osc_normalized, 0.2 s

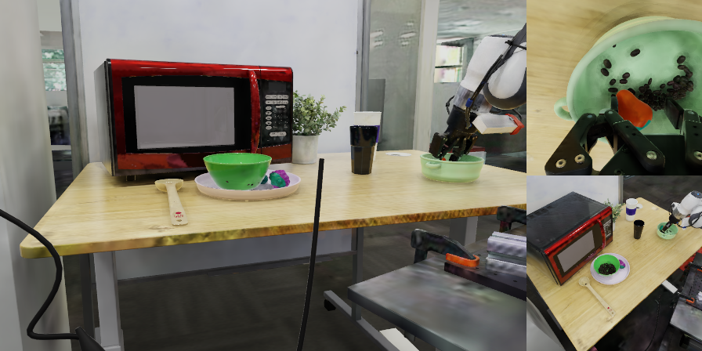R 454 -323 29, 36 -3 -93, 12 99 1, 62. Camera -178 673 219, 82 -54 -20, -55 -84 0

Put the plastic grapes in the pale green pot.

[-0.007, 0.000, 0.015, 0.000, 0.000, 0.000, -0.43]
